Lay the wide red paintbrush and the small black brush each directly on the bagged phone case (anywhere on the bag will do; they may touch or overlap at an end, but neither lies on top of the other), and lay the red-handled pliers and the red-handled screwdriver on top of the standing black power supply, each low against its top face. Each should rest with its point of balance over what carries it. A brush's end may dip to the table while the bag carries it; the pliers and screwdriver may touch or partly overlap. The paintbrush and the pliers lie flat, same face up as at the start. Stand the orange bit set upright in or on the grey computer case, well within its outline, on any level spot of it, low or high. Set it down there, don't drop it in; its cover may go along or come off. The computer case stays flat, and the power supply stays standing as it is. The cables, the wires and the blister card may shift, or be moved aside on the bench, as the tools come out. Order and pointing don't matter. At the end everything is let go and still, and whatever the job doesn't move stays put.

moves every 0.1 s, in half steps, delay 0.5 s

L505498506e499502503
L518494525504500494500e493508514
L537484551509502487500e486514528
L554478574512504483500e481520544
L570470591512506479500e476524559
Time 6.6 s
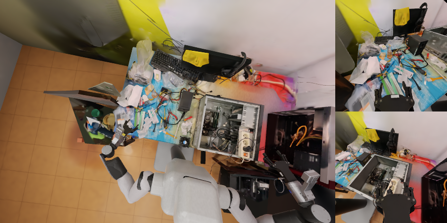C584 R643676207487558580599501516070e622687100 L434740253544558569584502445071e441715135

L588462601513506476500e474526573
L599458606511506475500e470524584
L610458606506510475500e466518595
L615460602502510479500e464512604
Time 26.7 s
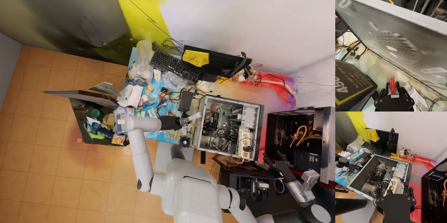C584 R643676207487558580599501516070e622687100 L551777262547586520539500408028e455671246

L500500500500500500485
L500500500500500500485
L500500500500500500485
L497468499
L497438499500504500490
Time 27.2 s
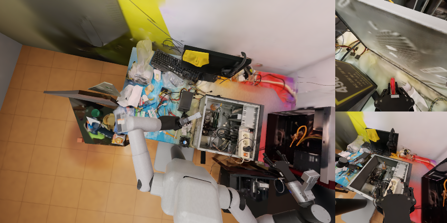C584 R643676207487558580599501516070e622687100 L551777261547586520539500408016e455671246

L497402497502516499490
L493388490502526499490
L488382488504530498490
L486382489503532497490
L483382488503532497490
L484382490504532498490
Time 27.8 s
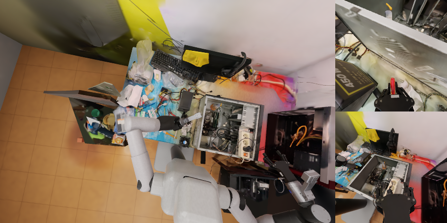C584 R643676207487558580599501516070e622687100 L549768259547587516534499406016e451665245

L487396491504528498490
L489410496504524498490
L493448499504512498490
L501478506
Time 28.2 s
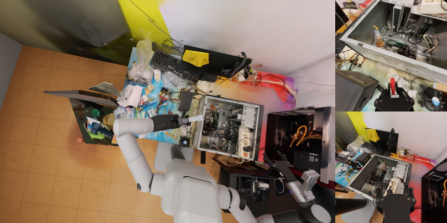C584 R643676207487558580599501516070e622687100 L546746255551586505511499401016e443650241

L501496502e505490498
Le506490499
hold
hold
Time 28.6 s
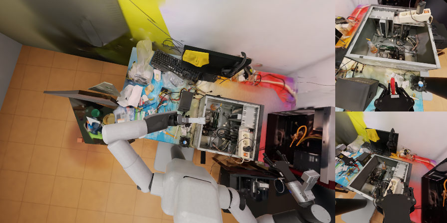C584 R643676207487558580599501516070e622687100 L544729253551586497495500400016e438641236

hold
hold
hold
hold
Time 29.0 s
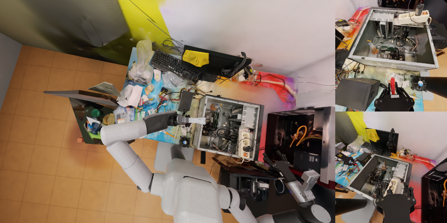C584 R643676207487558580599501516070e622687100 L544729253552586498495500400016e438640235

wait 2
L502500505e505498502
L506502522e511500506
L509504544497500499490e518504511
L513508567e528508518
L514510584497498499490e536510521
L515510594e541512523
L512512604e547514525
L509510606499500498490e550518523
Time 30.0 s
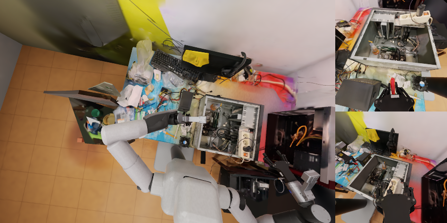C584 R643676207487558580599501516070e622687100 L545729257552585497494500400016e440640237

L503510602500502500490e552520522
L497510598e551522521
L496508588501504502490e550524519
L493506576502506504490e549524515
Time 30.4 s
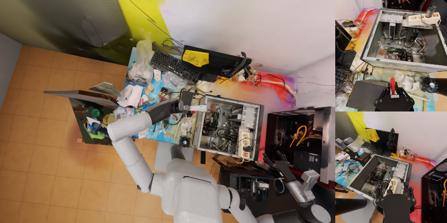C584 R643676207487558580599501516070e622687100 L548730275553585496495499400016e448642241

L490506564502504505490e543522511
L490504551e535518508
L492504535501502502490e527514505
L493504519e517510503
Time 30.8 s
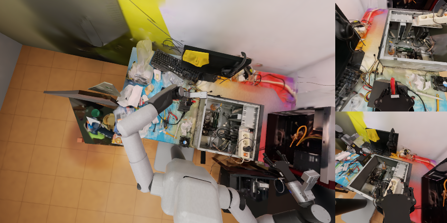C584 R643676207487558580599501516070e622687100 L548731294553585495492499400016e457645245

L496504506e507506501
hold
hold
hold
